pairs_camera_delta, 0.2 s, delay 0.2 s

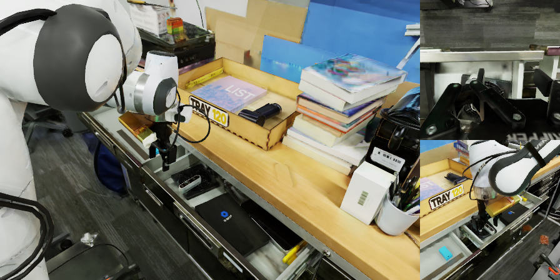R -160 71 910, -12 84 53, -65 -47 60, 70. Camera 573, 0 -80 -60

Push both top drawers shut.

position x=-101 y=+31 z=+21 rotation rx=-4.7 ry=-8.0 rz=+7.8
